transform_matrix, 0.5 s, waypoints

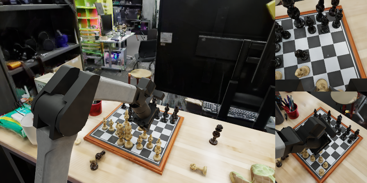R 447 -83 76, 56 -13 -82, -24 -97 -1, 23. Camera -73 -256 566, 81 33 -49, 39 -92 3
matrix: 0.795 -0.243 0.556 0.447 -0.204 -0.970 -0.131 -0.083 0.572 -0.009 -0.820 0.076; gripper: 0.023

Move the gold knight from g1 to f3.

matrix: 0.786 -0.243 0.568 0.450 -0.202 -0.970 -0.135 -0.083 0.584 -0.009 -0.812 0.072; gripper: 0.016
